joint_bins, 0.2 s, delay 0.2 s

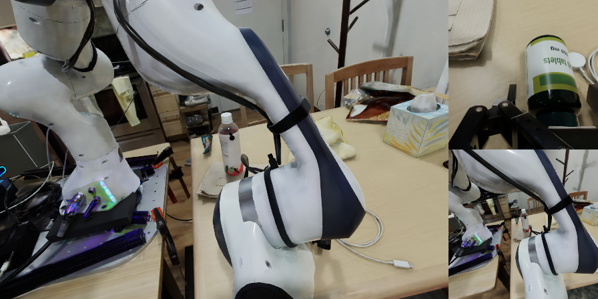R joints -44 46 -5 -112 63 112 23, 456 -242 20, 41 72 -56, 87 -49 0, 77. Camera 298 -599 480, 6 85 -52, 97 -17 -17

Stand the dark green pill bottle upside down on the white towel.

128 128 128 128 128 128 128 220
